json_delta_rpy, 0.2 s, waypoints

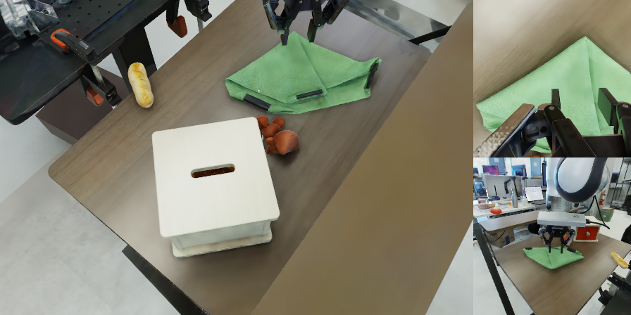R 573 164 66, -1 1 -100, 64 77 0, 45. Camera 816 -264 542, -30 33 -89, 74 67 0

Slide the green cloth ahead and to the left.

{"arm": {"position": {"x": 10.0, "y": 0.9, "z": -3.4}, "rotation": {"roll": -0.7, "pitch": -0.6, "yaw": -1.3}}}
